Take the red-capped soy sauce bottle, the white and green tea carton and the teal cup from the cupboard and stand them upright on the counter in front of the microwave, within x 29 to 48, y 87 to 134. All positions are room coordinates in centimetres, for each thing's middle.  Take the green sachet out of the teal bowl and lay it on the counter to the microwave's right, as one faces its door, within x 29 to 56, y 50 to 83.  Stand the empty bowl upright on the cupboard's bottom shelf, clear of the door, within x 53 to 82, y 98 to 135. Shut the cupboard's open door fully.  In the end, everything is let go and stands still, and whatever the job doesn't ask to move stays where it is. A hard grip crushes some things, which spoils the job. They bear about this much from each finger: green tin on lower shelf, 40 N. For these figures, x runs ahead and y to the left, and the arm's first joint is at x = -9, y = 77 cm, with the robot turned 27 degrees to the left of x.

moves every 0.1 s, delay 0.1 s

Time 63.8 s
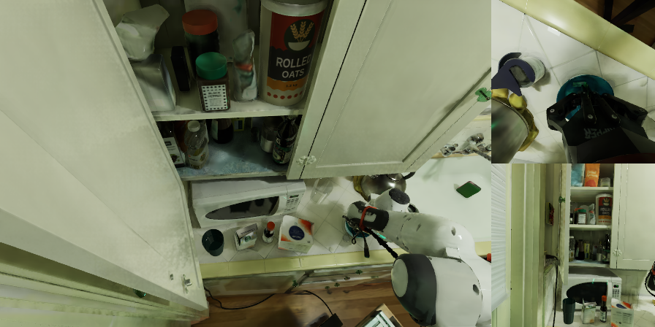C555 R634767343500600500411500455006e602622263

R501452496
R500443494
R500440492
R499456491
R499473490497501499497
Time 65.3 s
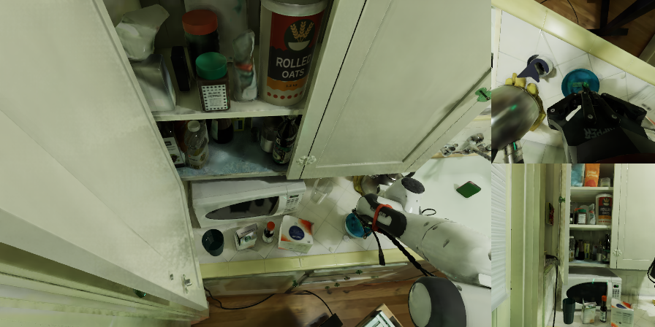C555 R634748342500600499411500455003e601614251

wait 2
R490501500500494500497
R481501500500488500497
R467500500501481500497
R458500500501476501497
R449506500501473501497
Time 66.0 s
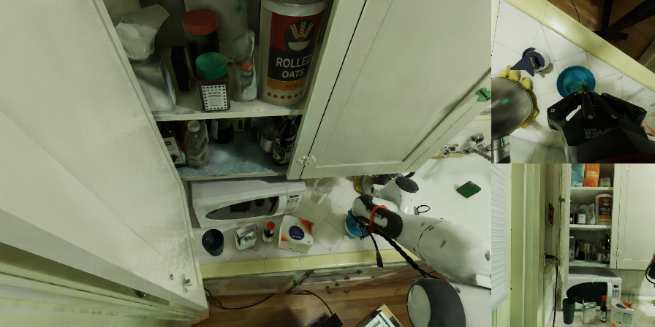C555 R629749342501600499416500446003e600614251

R445512500502473501497
R448527501502480500497
R453541501502487500497
R471545502502493500497
R486546504502496500497
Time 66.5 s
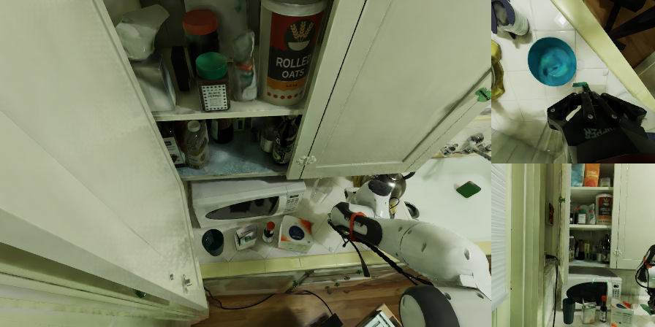C555 R608754341500600498432499426003e596614251

R497535506
R500525508
R499516508
R498511509
R498510509502500502517
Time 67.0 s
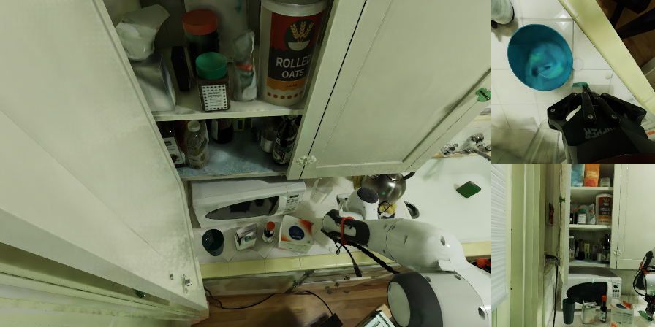C555 R607764339502600498434500425003e595617257

R498512509502500502517
R498515509502500502532
R498516509502500502522
R498515509502500502521
R498513510502500502511
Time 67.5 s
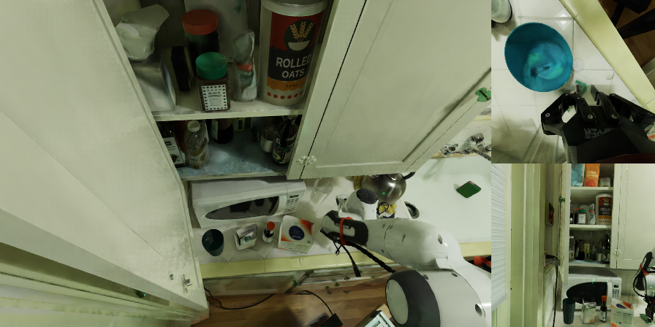C555 R607765339502600498434500425033e595618258

R498511510502500502507
R498509510502500502500
R498495511502500502500
R498482511503500502500
R496469507502500502500
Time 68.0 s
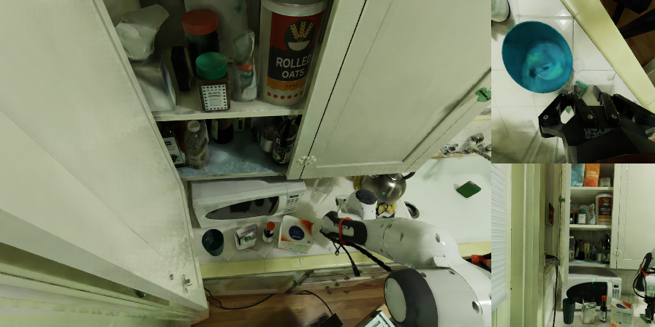C555 R607766340502600498434500425045e595618258

R494458501
R492454494501500502491
R490455488501500501491
R492470487501501501494
R495484489
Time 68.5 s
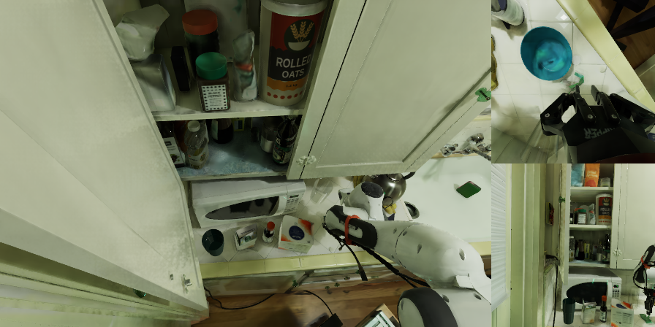C555 R605754341501600499434500425035e595614250

R498495492
R500501495
R500502498
hold
hold
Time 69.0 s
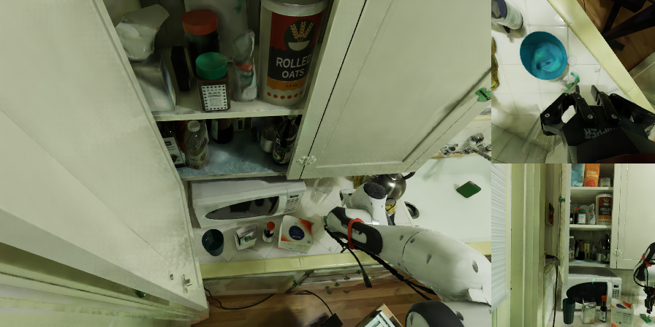C555 R603750338500600500434500425035e596611245

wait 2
R505499500501495497500
R511499499502490494500
R517498498503485490500
R521496496504481488500
R522495495504478486500
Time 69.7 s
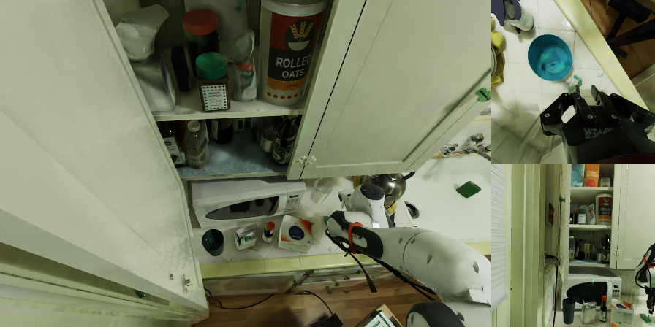C555 R607750337508600501442505419035e596611245

R522494495504477486500
R522493495504477486495
R521493495504477487495
R522494495504477487495
R522495494504477487500
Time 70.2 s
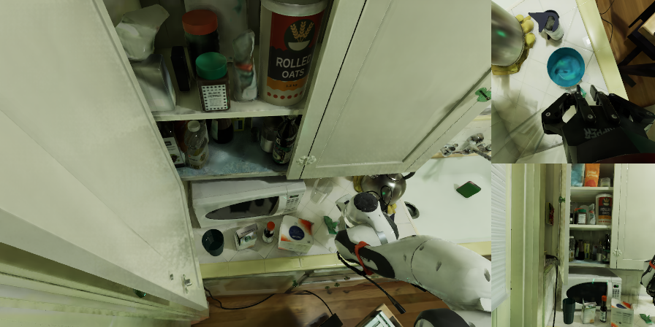C555 R617748336527596510471517406030e597610241

R522496494504477487500
R523497494504477487500
R524498495504477487500
R525500495504477487500
R526503495504477487500
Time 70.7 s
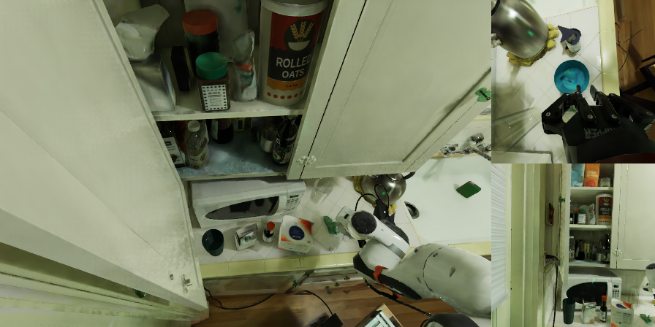C555 R626748334539589523503524403030e599609239

R527506495504478487500
R527511496503478488500
R528516496503478488500
R524519498501482490500
R521519501501485492500
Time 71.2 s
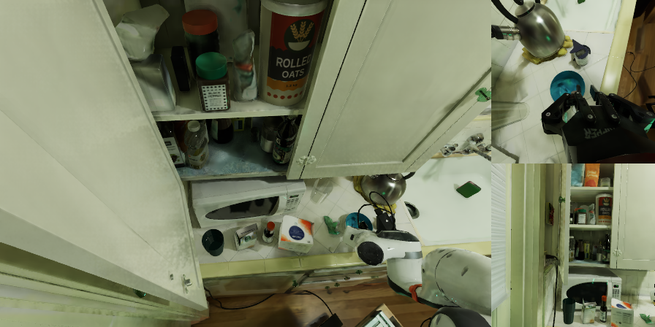C555 R637749331547577543540525412030e602609239

R514514506500491495500
R510510509500495497500
R506506510
R505504509
R504504508
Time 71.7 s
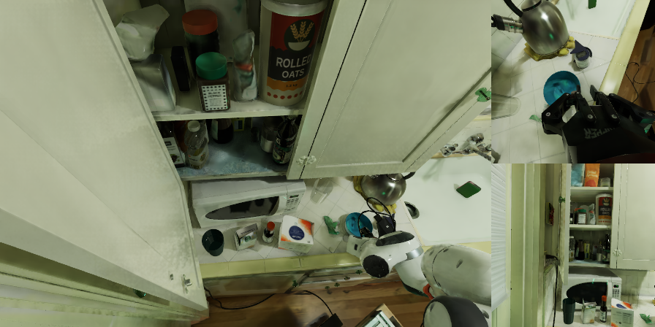C555 R640752330546575548550523417030e602611243

R504504508
R504504506
R503504504
R502503502
hold
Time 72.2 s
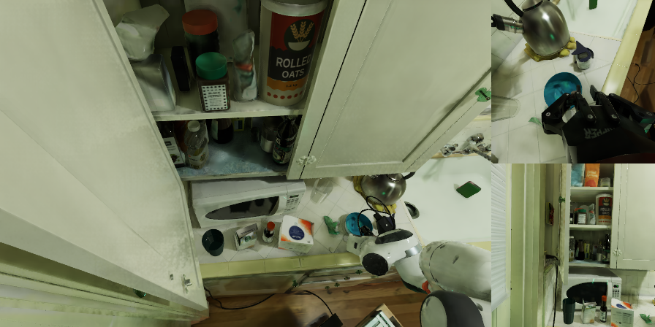C555 R641753331546574548551523417030e602611245

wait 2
R500498499
R500498499
R499498499
R499498499
R499498499
R499498499
R499498499
R504508507500500501495
R508518515500500501495
R508527518
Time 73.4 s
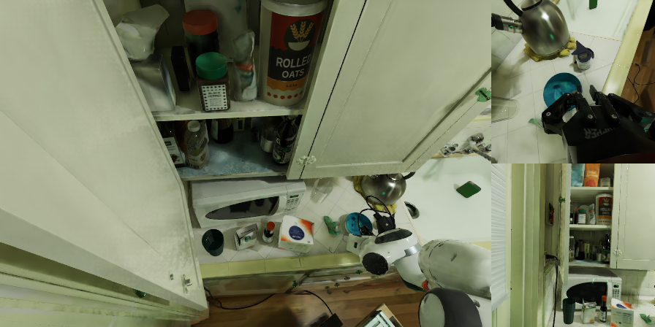C555 R642754332546574549551523417026e602612246

R506535518
R502537514
R500535511
R501528509
R502521507
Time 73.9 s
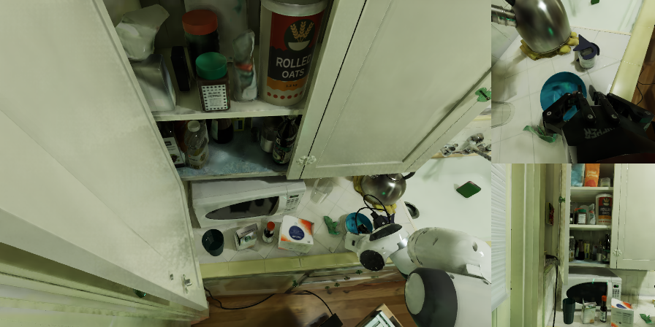C555 R643762336545575549551523417025e602617255

R502514505
R503509504
R503506503499501499493
R502505503500501499493
R502505502499501499477
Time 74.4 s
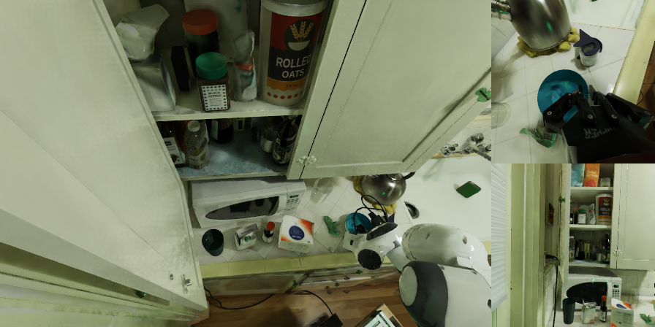C555 R643765337545575548550523417020e602619259

R502506502499501499482
R502505502499500499486
R501505501499501499492
R500496498499501500492
R499486496499500500492
